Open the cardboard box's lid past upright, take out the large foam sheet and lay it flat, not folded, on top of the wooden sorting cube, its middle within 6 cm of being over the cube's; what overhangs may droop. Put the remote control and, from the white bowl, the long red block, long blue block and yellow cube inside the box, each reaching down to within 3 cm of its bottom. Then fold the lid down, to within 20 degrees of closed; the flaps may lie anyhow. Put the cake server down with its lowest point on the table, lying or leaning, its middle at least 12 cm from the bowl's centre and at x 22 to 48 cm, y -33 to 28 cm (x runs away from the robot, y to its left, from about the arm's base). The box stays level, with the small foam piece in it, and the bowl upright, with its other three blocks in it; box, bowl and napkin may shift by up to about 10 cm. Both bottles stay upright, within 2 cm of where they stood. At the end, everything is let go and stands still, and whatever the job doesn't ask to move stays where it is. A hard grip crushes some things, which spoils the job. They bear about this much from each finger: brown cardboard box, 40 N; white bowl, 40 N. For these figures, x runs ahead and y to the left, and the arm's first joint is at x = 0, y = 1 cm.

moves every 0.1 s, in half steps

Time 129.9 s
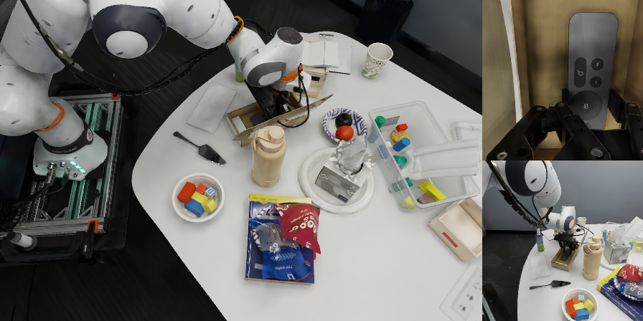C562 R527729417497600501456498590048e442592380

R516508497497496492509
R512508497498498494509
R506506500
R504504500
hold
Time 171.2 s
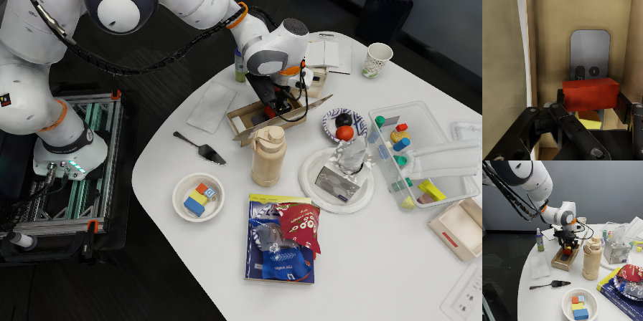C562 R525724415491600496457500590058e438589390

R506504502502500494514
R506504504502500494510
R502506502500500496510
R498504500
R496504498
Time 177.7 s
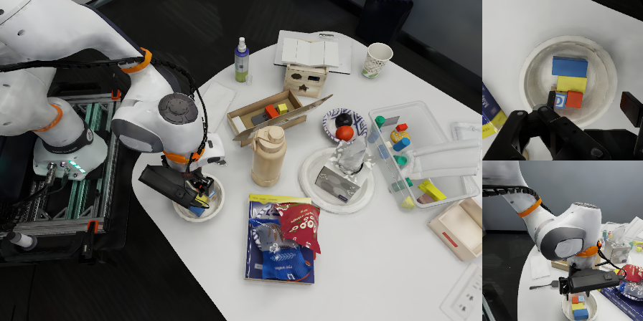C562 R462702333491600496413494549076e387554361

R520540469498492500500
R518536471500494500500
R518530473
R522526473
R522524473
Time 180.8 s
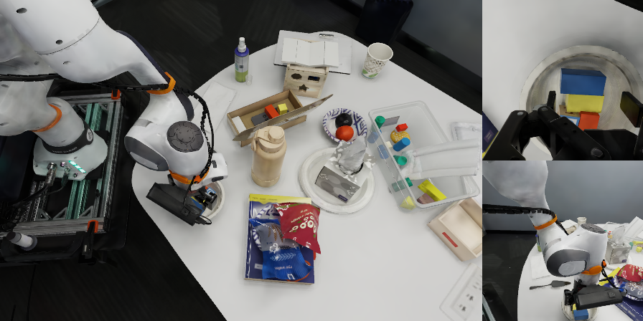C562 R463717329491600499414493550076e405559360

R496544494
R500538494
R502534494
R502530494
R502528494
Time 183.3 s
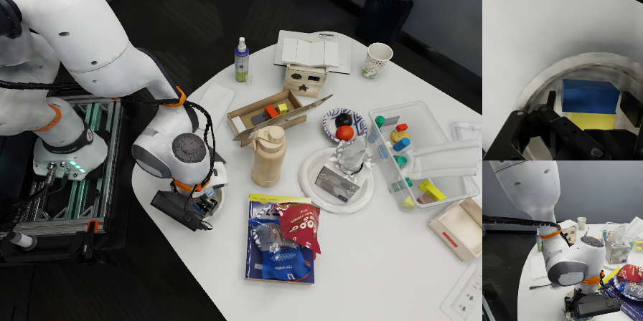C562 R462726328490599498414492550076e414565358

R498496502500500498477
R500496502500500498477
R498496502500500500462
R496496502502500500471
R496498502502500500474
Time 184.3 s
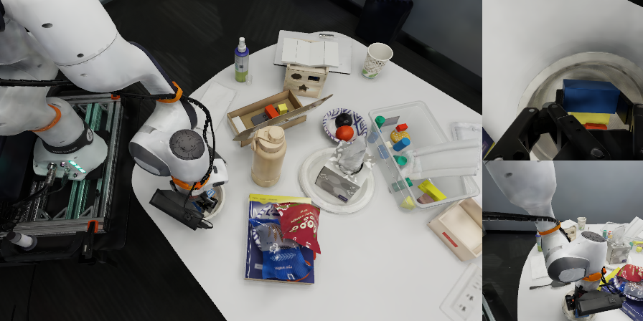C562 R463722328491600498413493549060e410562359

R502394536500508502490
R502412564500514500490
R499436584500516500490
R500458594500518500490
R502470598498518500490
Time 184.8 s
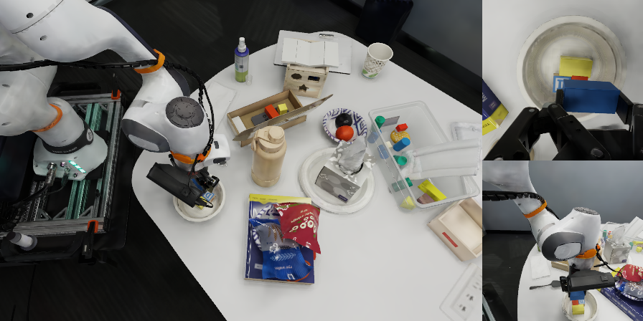C562 R466706339494600500416494554060e393555362

R504476598498518500490
R502484570498514502490
R504484568498516502490
R506484570498518500490
R511482583500520500490
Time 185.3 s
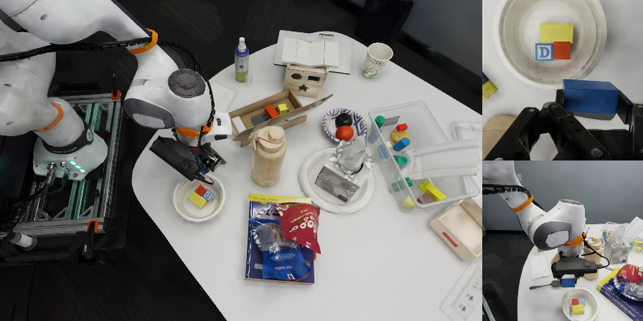C562 R468702354496600501421496561060e389554365

R506484570500516500490
R513484573500516500490
R517484575500518500490
R524484587500520500490
R520488569500516502490
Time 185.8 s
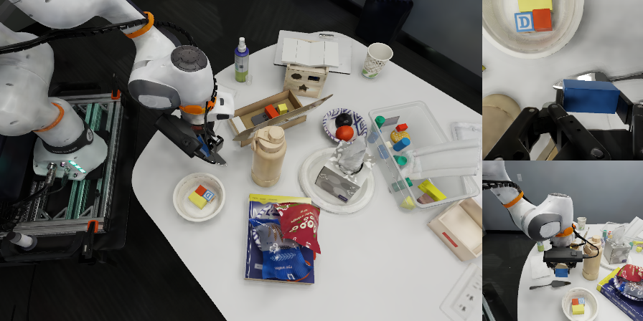C562 R471700367498600501426498567060e387554367

R531488570500518502490
R543488569500520500490
R551488579500522500490
R542494565500518502490
R550500565500518504490
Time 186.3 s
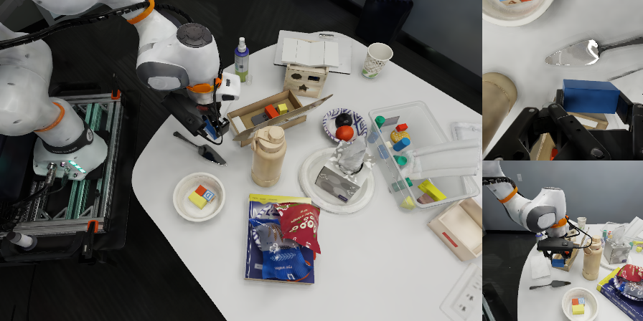C562 R476696379502600502432500573060e387554369

R558504566500518504490
R569504574500520504490
R556508561500516504490
R562512560500518504490
R570512560500520504490
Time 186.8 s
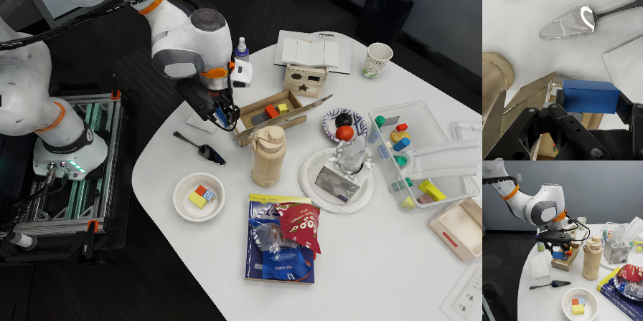C562 R485695389504600503438500579060e393555372

R582512565500520504490
R567514552500516504490
R570516554500516504490
R574516555498518504490
R584514563498520504490
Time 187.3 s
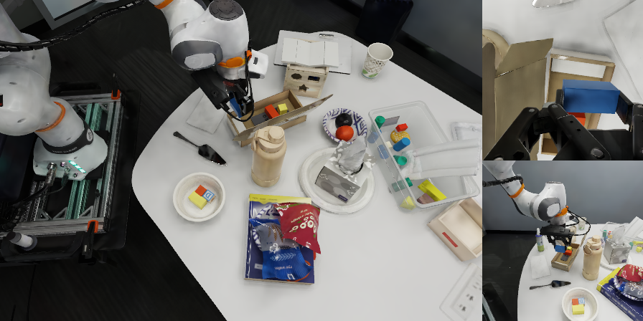C562 R497694398506600504445500584060e401558374

R567516552498516504490
R571524552496516504490
R573530549496516504490
R575532549496516504490
R569532544496514504490
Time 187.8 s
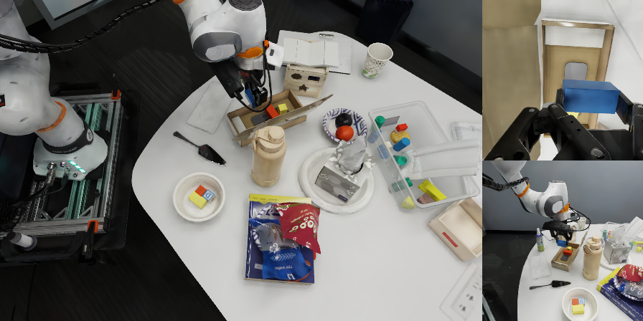C562 R508694407508600505452499588060e409562378

R552546531494510504490
R535554520494508504490
R525556512494506504490
R521554509494504502490
R521546509494504500490
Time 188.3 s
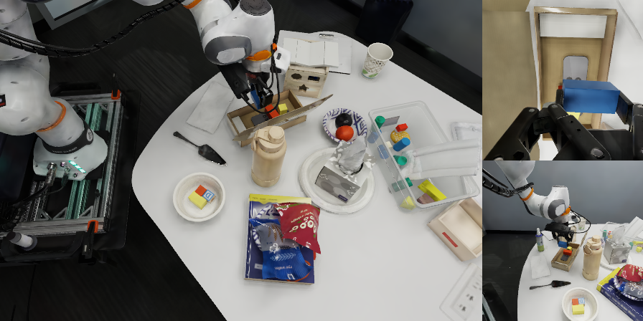C562 R511700410506600505455498589060e416566380

R521542509494504500490
R521540509496504500490
R521538509
R521538509
R521534509
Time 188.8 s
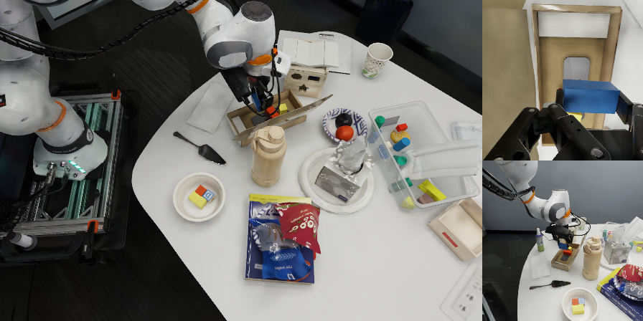C562 R512704410506600505455498589060e418567380

R519528509
R519524509
R516520507
R516520507
R514520507
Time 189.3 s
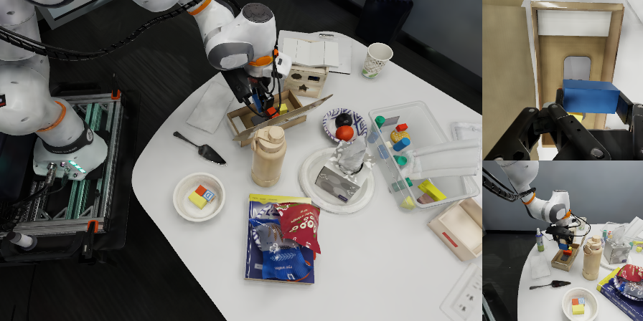C562 R513705410506600505456499590060e420568381

R512518507
R510514503
R508508499
R504502498
R502498496
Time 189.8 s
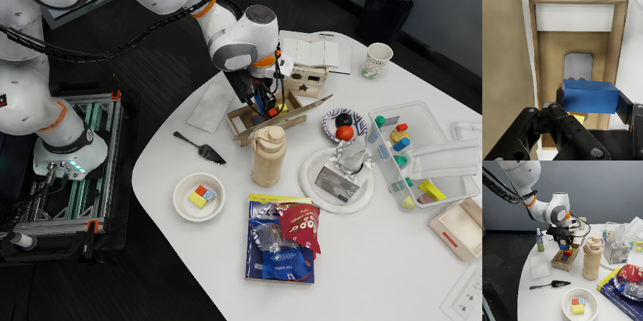C562 R515708411506600503456500590060e422570382

R498496498
R496496498
R496496500
R496496500
R496496498
R496496498
R496496498
R496496498
R496522496495498510490
R496546494489496519490
R498548494489496519490
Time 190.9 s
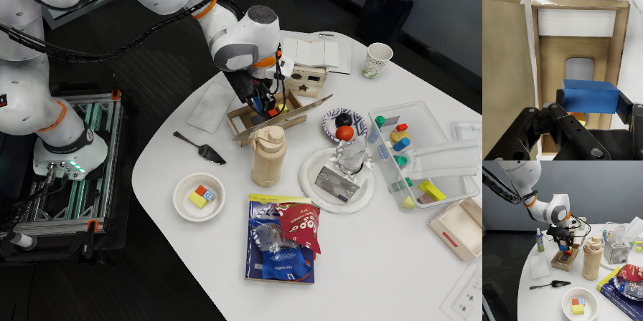C562 R513710410503600501455501589060e423571382

R506558500493498514490
R510560501497500510490
R508560501497500508490
R508554501498500506490
R508546501
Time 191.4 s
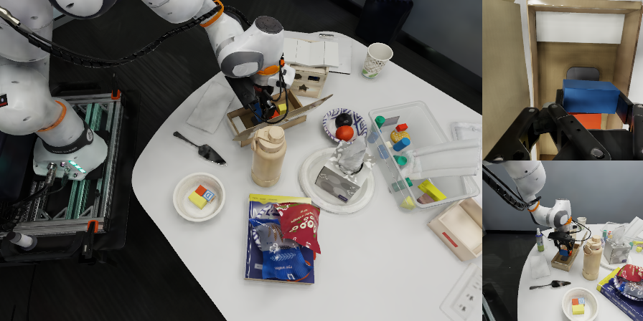C562 R513718410498600498455500589060e428576384

R510536503
R510530503
R512530503
R512530503
R512532503
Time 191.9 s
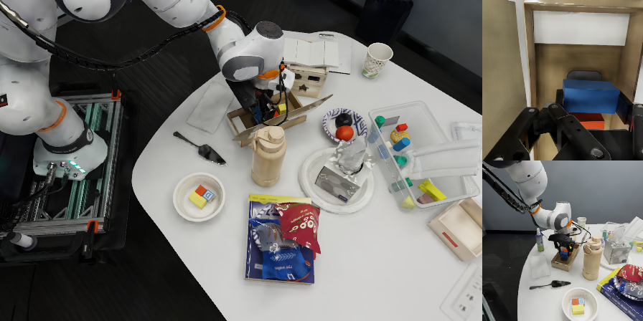C562 R513722410497600498455500589060e430578385

R510528503
R510524503
R510518503
R510514503
R510512503
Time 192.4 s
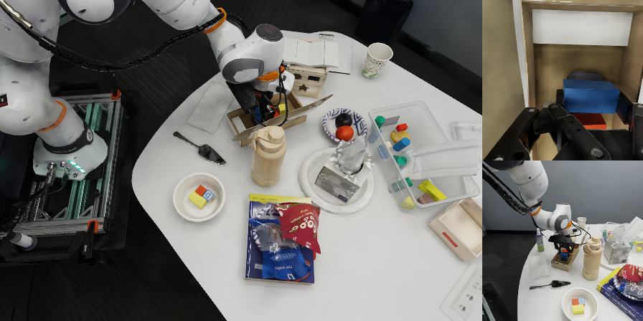C562 R513723410497600498455500589060e431579385

R510514503500500500514
R510514503500500500508
R506510502500500500508
R504506502
hold
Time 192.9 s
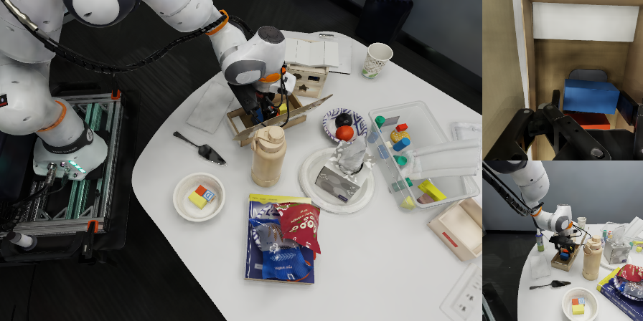C562 R514725410497600498455500589068e433581385

hold
hold
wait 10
R498466498
R498436498
R497410522502500498485
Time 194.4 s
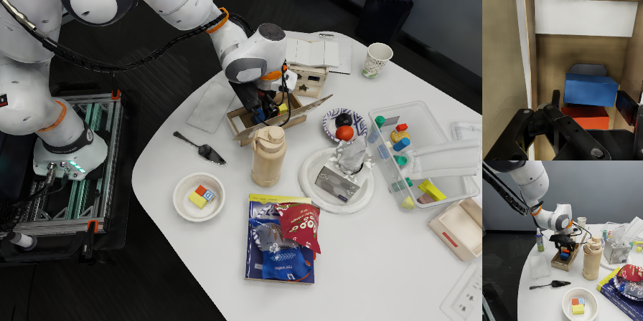C562 R516723411498600499455500589068e432580385

R495398546502500496485
R491422573504500494466
R486454587505500492475
R483484573504500494478
R490508571505500492463
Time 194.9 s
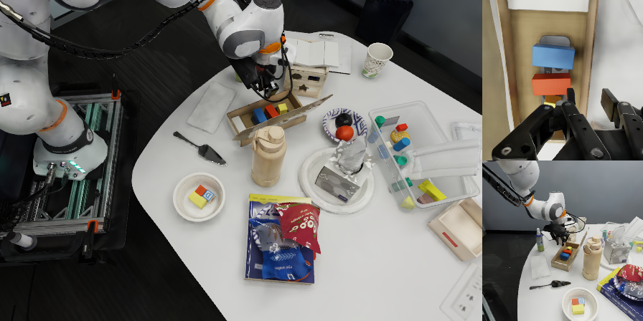C562 R516709425504600502455500589032e426575388

R500520570505500490472
R506522560505500490481
R511542543504500494483
R516556527502500496492
R521562515502500498493
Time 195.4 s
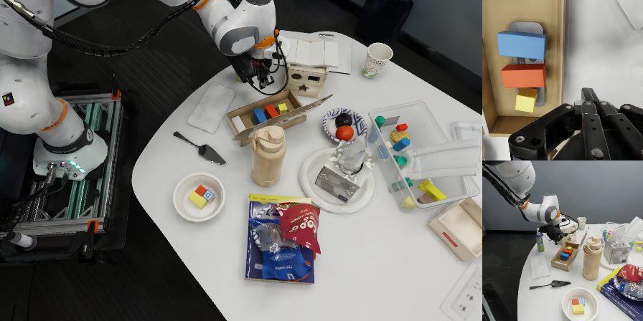C562 R516713434508600504454500589001e427577391

R527562510
R527550510
R523542509
R520534505
R516532503
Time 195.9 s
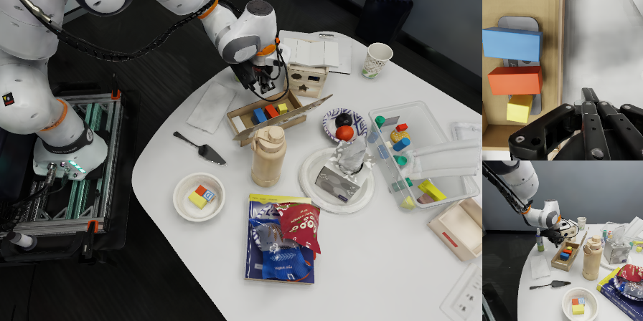C562 R517721435508600504454500589001e431582393

R516530503
R514530501
R514530501
R514528501
R514522501
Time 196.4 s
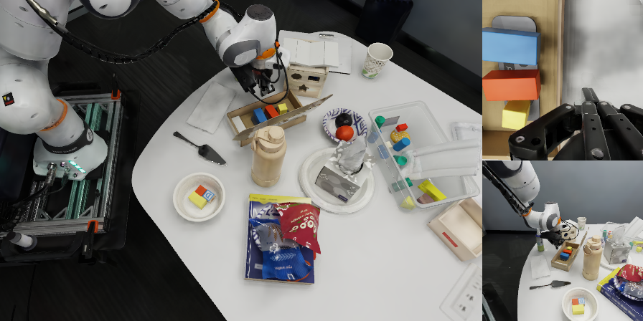C562 R517724436508600504454500589001e432584394

R514516501
R514512499
R514510499
R512510499
R508508499
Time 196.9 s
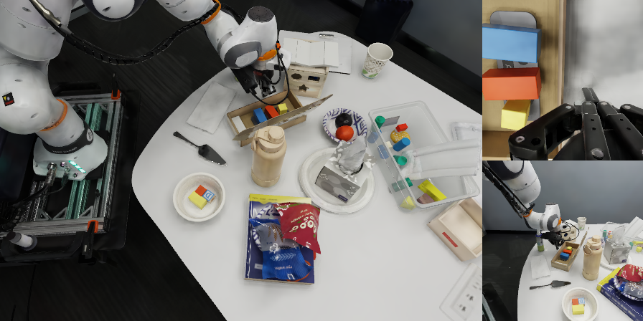C562 R519725436509600504454500589001e433585394

R506506500
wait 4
R498498498
R498498498
R498498498
R498498498
R496498498
R496498500
R505498490500502500500
R513498479
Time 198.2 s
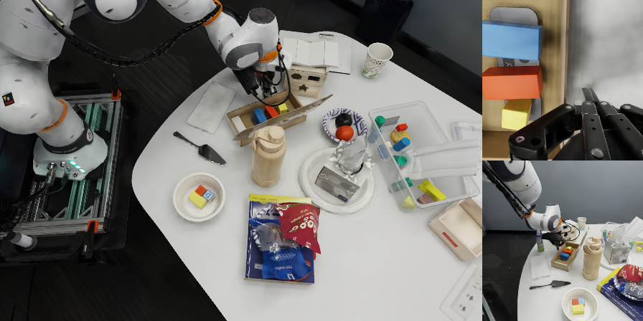C562 R520726436509599504455500589001e434586394

R516498469
R516498463
R510498473
R507498478
R503498482
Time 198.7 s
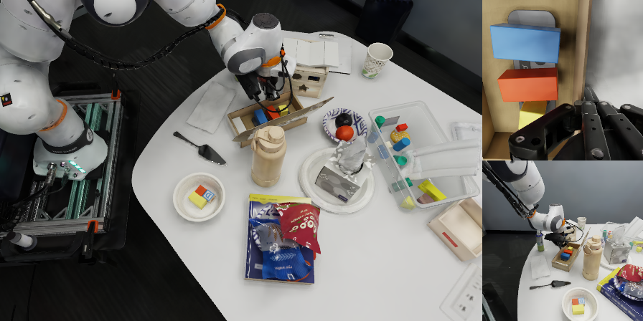C562 R522726430509599504457500590001e435586392

R503498480
R501498482
R501498482
R499498480
R499498480
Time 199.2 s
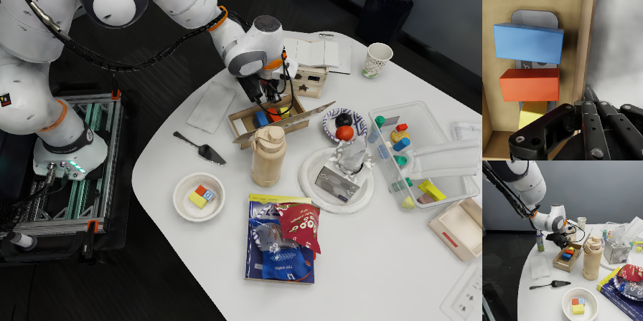C562 R523726427509599504457501590001e435586391

R499498480
R495498484
R493498490
R492498495
R492498497
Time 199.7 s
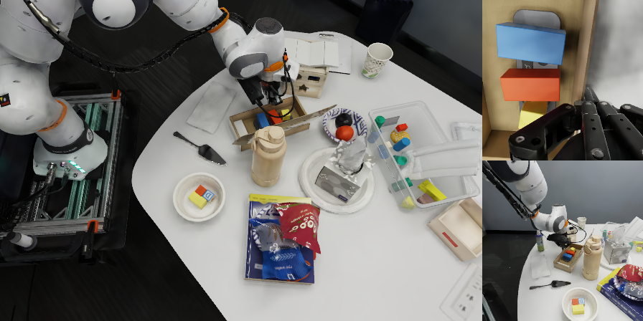C562 R524726425510599504457501590001e435586390

R492498497
R492498497
R492498499
R492496499
R492496499
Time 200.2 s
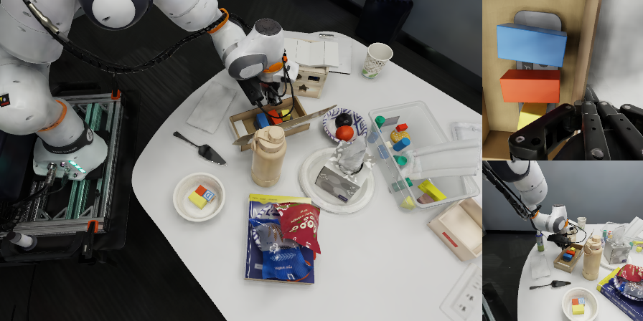C562 R524727425509599504455501589001e435586390

R494494500
R496496502
R498496502
hold
hold
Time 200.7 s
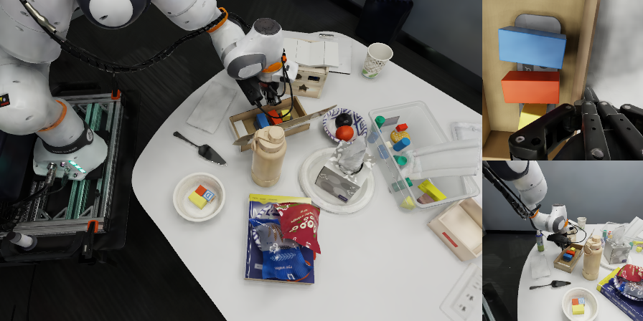C562 R523726424509599504455500589001e435585389

hold
hold
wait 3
R498470506
R497438512
R502400494498504502514
